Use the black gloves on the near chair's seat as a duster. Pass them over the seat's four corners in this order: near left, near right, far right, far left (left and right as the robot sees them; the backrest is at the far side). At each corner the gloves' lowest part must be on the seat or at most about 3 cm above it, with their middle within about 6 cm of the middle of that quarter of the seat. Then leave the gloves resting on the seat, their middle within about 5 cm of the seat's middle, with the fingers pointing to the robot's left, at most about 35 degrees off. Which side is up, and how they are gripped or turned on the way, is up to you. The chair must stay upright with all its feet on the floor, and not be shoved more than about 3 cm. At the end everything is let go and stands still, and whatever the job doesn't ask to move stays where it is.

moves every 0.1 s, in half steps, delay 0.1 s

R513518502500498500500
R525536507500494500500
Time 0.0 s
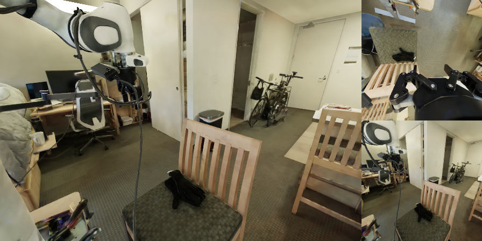C521 R444541403492597522427480565087e388457287

R542558511499484499500
R555572513499474496500
R561580515497466494500
R564582515496462493500
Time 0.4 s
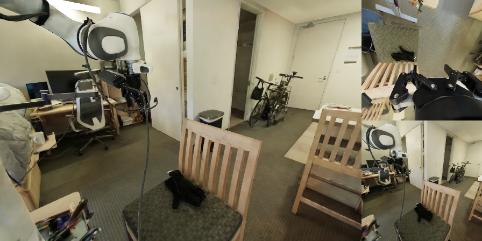C521 R449550404491597521421481559087e393456292

R564580518496458493500
R564576518496456493500
R565574522496456493500
R567572526496456493500
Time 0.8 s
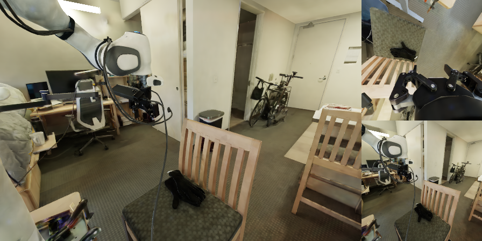C521 R457563405490598517411484542087e401455301

R567572526496456493500
R568574528496454493500
R567574526498454491500
R567576526496454490500
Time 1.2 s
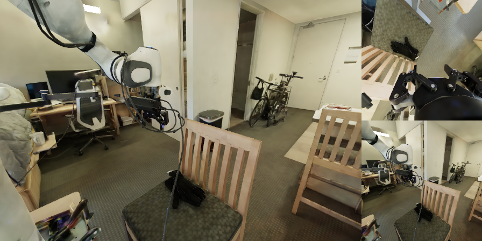C521 R465574407490599514403487522087e409457311

R567578526496456490500
R567578526496456493500
R567580524496456493500
R569580524496454493500
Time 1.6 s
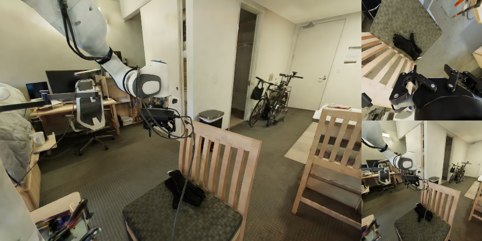C521 R472586409491599510400491502087e417460320

R568582522496454493500
R568582522496456493500
R565584522498456491500
R564586521498456491500
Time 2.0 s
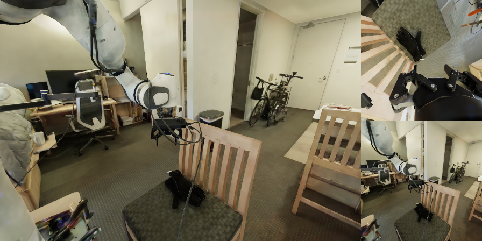C521 R479598411493600506402494481087e425465329

R561586520498456491500
R558588520496456493500
R557588522496454493500
R554590521496454493500
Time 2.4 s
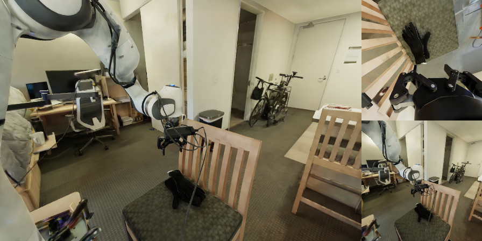C521 R486611412495600502408497461087e433472337

R550592523499456493500
R546594521499456493500
R536566519500468494500
R532562517500474497500
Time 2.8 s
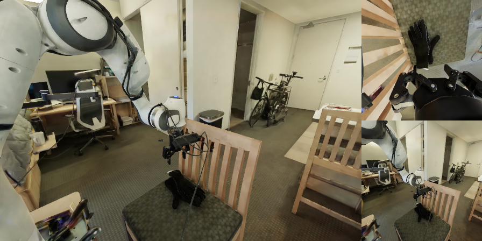C521 R490625413498600500418499443087e439480343

R526554517500478497500
R526552517500478497500
R522538515501484499500
R519536512501488499500
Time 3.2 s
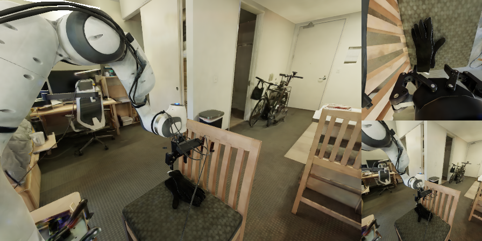C521 R492632414499600499423499436087e442485347

R518532511503492500500
R516530512504494499500
R515526511504494499500
R515524511501494499500
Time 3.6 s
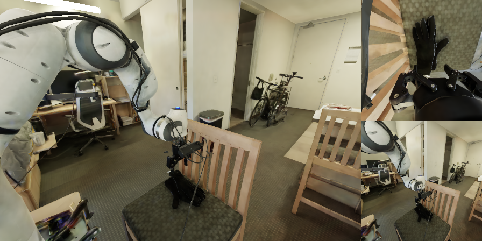C521 R493636414500600499424499435087e444489349

R512516511501494499500
R512516511
R512518511
R511520509
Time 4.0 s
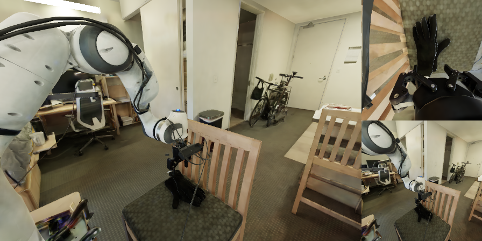C521 R493638414500600499424499435087e445490350

R511516509
R511510509
R511506509
R511502509
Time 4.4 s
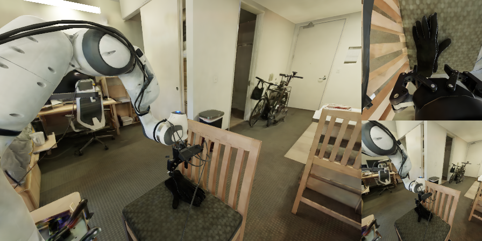C521 R494640414500600499425499434087e445492350

R509502508
R507502505
R503502503
hold
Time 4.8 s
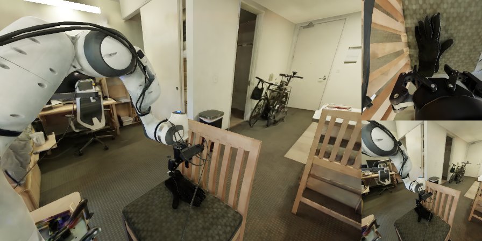C521 R495640415500600500426500433087e446492350

hold
hold
hold
hold
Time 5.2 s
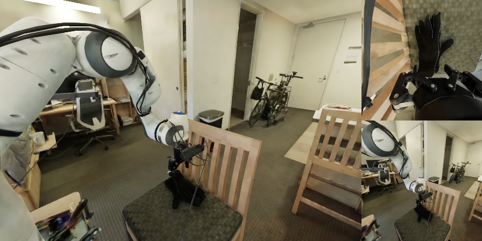C521 R495641415500600500426500433087e447493350

hold
R506516497
R511532498
R511552498
R511562498
R508552500
R507546502
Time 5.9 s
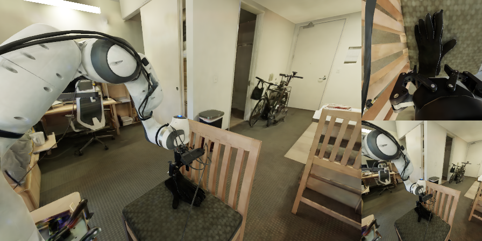C521 R495648414500600500426500433087e449497352

R507540505
R507532505
R507528502
R507526502
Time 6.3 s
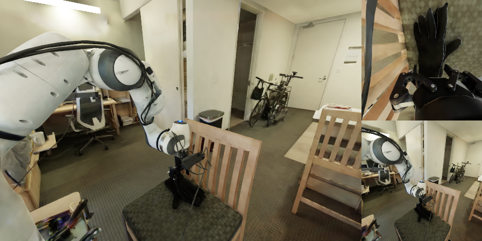C521 R496653415500600500426500433087e450502353

R506524500
R506522500
R506522500
R506522500
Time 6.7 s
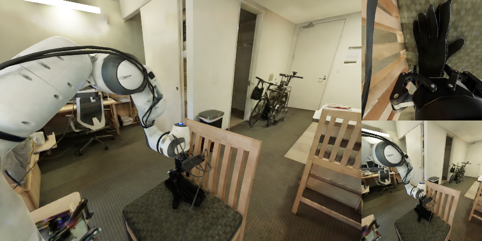C521 R496656415500600500426500433087e451504354

R506518500
R506512500
R506506500
R504502499
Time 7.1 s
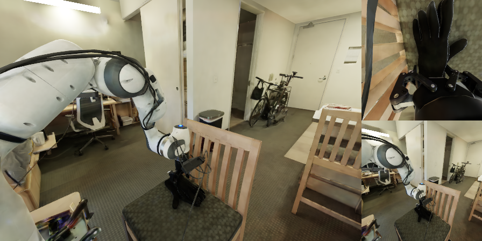C521 R496658415500600500426500433087e451506355

R504502499
R504502499
R503502497
R503502497
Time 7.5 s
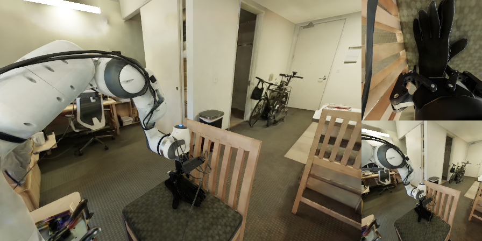C521 R496658415500600500426500433087e452506355

R503500497
hold
hold
hold
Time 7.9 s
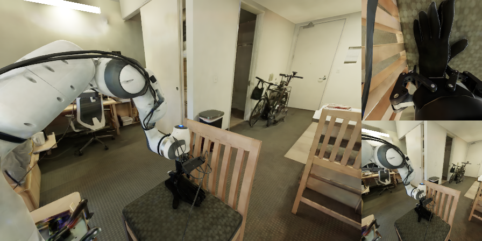C521 R496658415500600500426500433087e452506355

hold
hold
hold
hold
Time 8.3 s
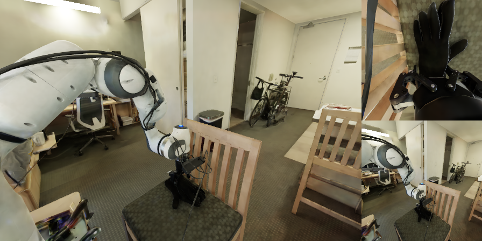C521 R496658415500600500426500433087e451506355

hold
hold
hold
hold
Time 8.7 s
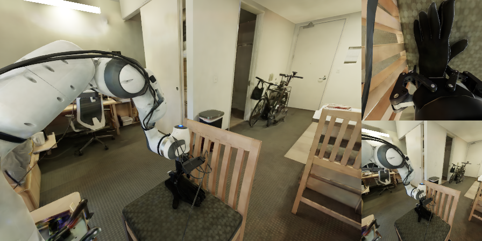C521 R496658415500600500426500433087e451506355

R500500500501502501460
R500500500501502501460
R500500500501502501460
R497502497500502503460
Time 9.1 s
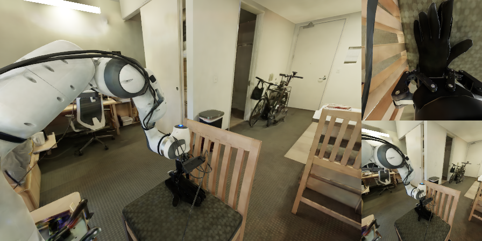C521 R497658416501600500426501433071e451506355

R493504495500502503460
R493504495500502503460
R493504495500502503460
R493504495
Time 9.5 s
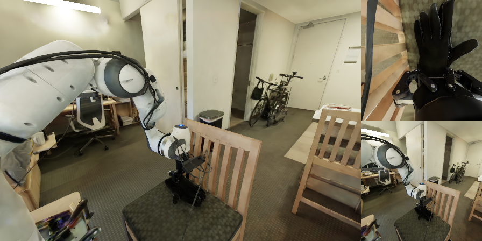C521 R497658416501600500426501433071e451506355

R493504495
R493504495
R493504495
R493504495
R493504495
R493502495
R495502497
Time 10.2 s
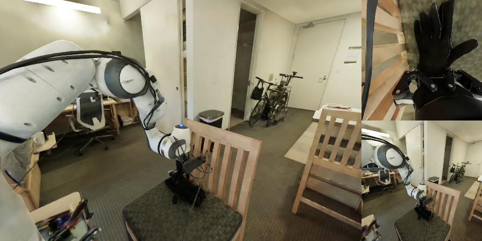C521 R497658415500600500425500434071e452506355

R495502497
R496502498
R496500498
hold
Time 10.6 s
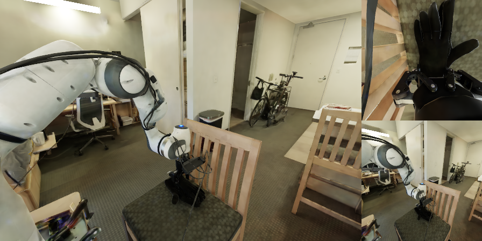C521 R496658415500600500425500434071e452506354

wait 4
R490484495
R481468490
R461466481
R449464473500504500490
R439464468500514497490
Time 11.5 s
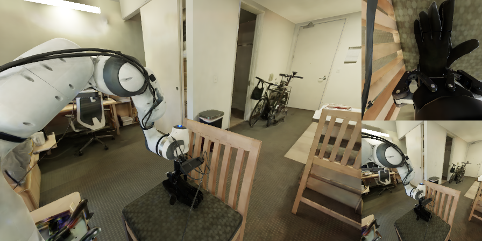C521 R491658412498600499425497434069e451504354

R435468467503524495490
R435468464502534493490
R437468460502544493490
R442468456500550492490
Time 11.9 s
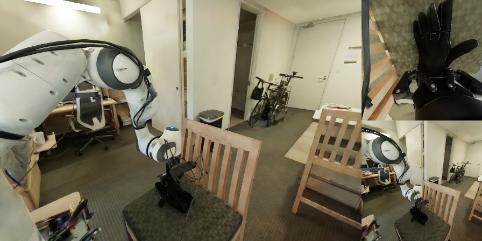C521 R481656408497600500416497445064e447498354

R435482445499552493460
R438484446499554493460
R435488443499554493460
R434490438497554494464
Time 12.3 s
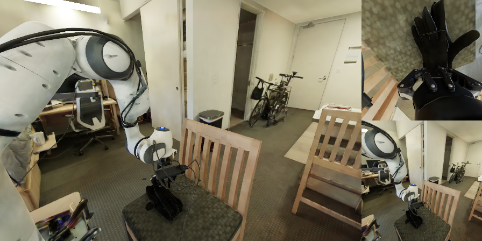C521 R470655401497600500405497470026e441493354

R434492435499554493474
R454486434500552492484
R466486426500550494491
R497486419500548494491
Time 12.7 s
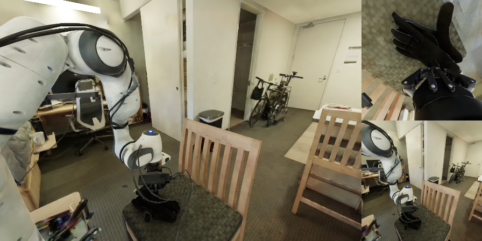C521 R461655391498600500400498496009e437490355

R522486416500548497491
R547486420502548496491
R565486426502548496491
R575484431503548495491
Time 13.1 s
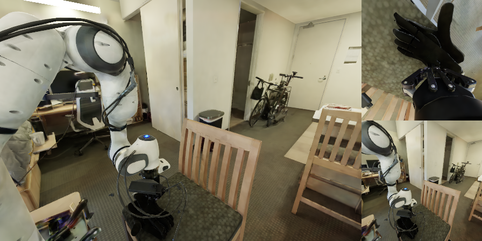C521 R463655378498600498402498519009e440489351

R579486435503548495491
R580486436503550495491
R580486439503550495491
R581486438505550493491
